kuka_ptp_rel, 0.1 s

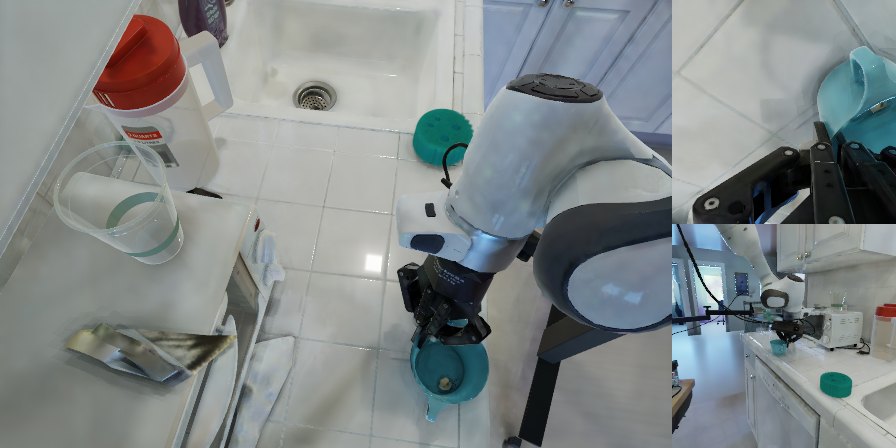R joints 30 35 4 -109 42 152 -69, 543 403 256, 1 41 -91, -90 40 17, 5. Camera 589 570 824, 20 -42 -89, -90 -43 0

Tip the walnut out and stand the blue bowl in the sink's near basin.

PTP_REL {A1 0.30, A2 -0.28, A3 -0.31, A4 0.01, A5 -0.52, A6 -0.32, A7 0.71}
GRIP(0.3)
